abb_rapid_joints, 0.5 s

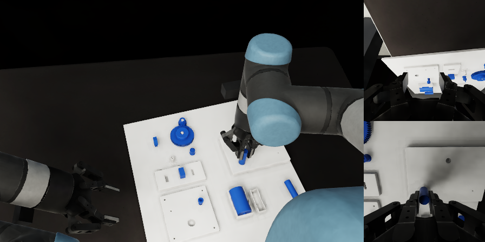R joints -185 -68 107 -120 -90 -19, 538 -164 64, -14 1 -99, 24 -97 -5, 15. L joints -194 -81 139 -163 -130 -113, 402 130 98, 5 -67 -74, 100 7 0, 51. Camera 153 -10 755, 57 -1 -82, -2 -100 0
T_ROB_R: MoveAbsJ [-185.4,-68.4,106.9,-120.4,-90.1,-19.1], vmax, fine, tool0;
T_ROB_R: g_MoveTo 15.1;
T_ROB_L: MoveAbsJ [-193.8,-81.2,139.3,-163.1,-129.6,-112.9], vmax, fine, tool0;
T_ROB_L: g_MoveTo 51.5;

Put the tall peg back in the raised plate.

T_ROB_R: MoveAbsJ [-185.4,-71.1,112.3,-129.0,-89.9,-19.1], vmax, fine, tool0;
T_ROB_R: g_MoveTo 0.1;
T_ROB_L: g_MoveTo 51.6;
